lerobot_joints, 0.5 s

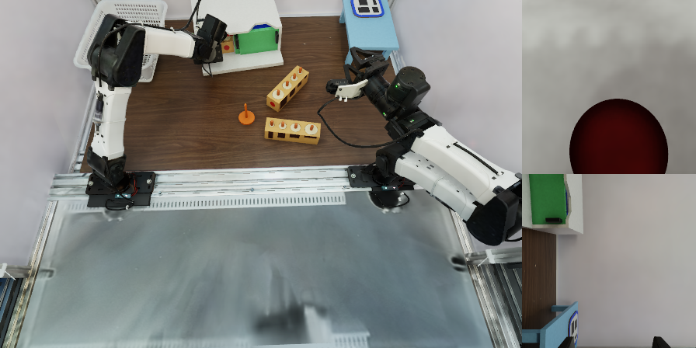R joints 27 26 11 15 2 -89, 251 -281 231, 91 42 0, 1 0 100, 50. L joints -36 132 92 -13 -34 -31, 505 157 39, 73 15 -67, 16 -99 -6, 9. Camera -291 -23 746, 39 -1 -92, -3 -100 0
{"right_j1.pos": 27.4, "right_j2.pos": 25.6, "right_j3.pos": 10.5, "right_j4.pos": 15.2, "right_j5.pos": 2.4, "right_j6.pos": -89.2, "right_grip.pos": 56, "left_j1.pos": -35.5, "left_j2.pos": 131.7, "left_j3.pos": 92.3, "left_j4.pos": -13.3, "left_j5.pos": -33.5, "left_j6.pos": -31.2, "left_grip.pos": 10}

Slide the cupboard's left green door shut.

{"right_j1.pos": 27.4, "right_j2.pos": 25.6, "right_j3.pos": 10.5, "right_j4.pos": 15.2, "right_j5.pos": 2.4, "right_j6.pos": -89.2, "right_grip.pos": 56, "left_j1.pos": -41.4, "left_j2.pos": 118.7, "left_j3.pos": 82.1, "left_j4.pos": -17.5, "left_j5.pos": -35.7, "left_j6.pos": -37.0, "left_grip.pos": 9}
